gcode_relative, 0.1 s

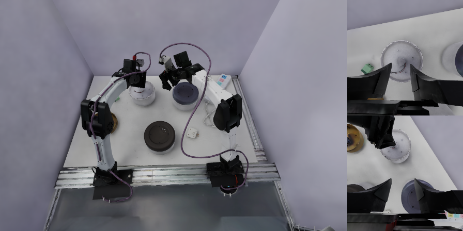R 471 -14 211, 47 63 -62, 81 -58 2, 70. L 534 157 148, 70 -19 -69, -27 -96 -1, 56. Camera -135 6 857, 51 -5 -86, -8 -100 2

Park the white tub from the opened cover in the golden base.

T1 G91 G1 X-0.3 Y0.1 Z-0.4 A0.0 B0.0 C0.0 S69.0
